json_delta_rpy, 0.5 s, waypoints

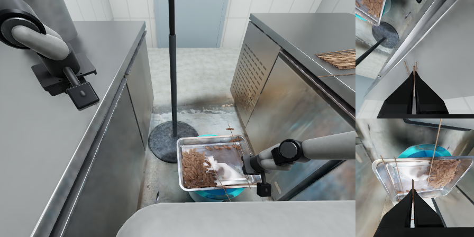R 381 -224 470, 26 15 -95, -6 99 14, 2. L 395 307 849, 22 19 -96, -65 76 0, 1. Base. Camera 68 59 1094, 70 -1 -71, -1 -100 0

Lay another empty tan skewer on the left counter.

{"right": {"position": {"x": 0.2, "y": -1.5, "z": -25.9}, "rotation": {"roll": -0.1, "pitch": -0.4, "yaw": -0.2}, "grip": 0.00}, "left": {"position": {"x": -3.9, "y": 24.8, "z": -1.1}, "rotation": {"roll": -0.1, "pitch": 0.3, "yaw": 2.8}, "grip": 0.00}, "base": {"forward": -0.6, "left": -0.2, "turn_left": 0.0}}
